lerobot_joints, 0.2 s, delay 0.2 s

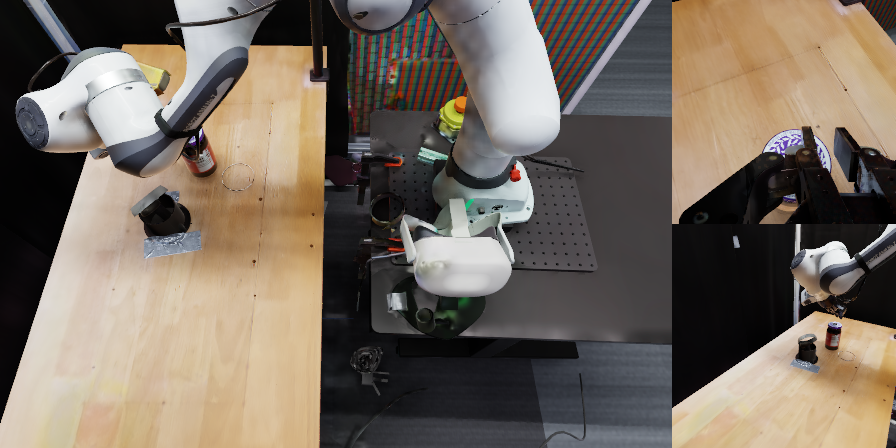R joints 2 34 10 -91 -42 95 -43, 601 -41 185, -24 -66 -71, -94 33 1, 18. Camera 248 536 884, 3 -45 -89, -100 -8 0
{"j1.pos": 2.5, "j2.pos": 34.2, "j3.pos": 10.5, "j4.pos": -91.5, "j5.pos": -41.9, "j6.pos": 95.2, "j7.pos": -42.5, "grip.pos": 21}

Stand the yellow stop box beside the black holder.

{"j1.pos": 0.0, "j2.pos": 24.0, "j3.pos": 11.1, "j4.pos": -106.5, "j5.pos": -36.2, "j6.pos": 97.9, "j7.pos": -34.3, "grip.pos": 83}
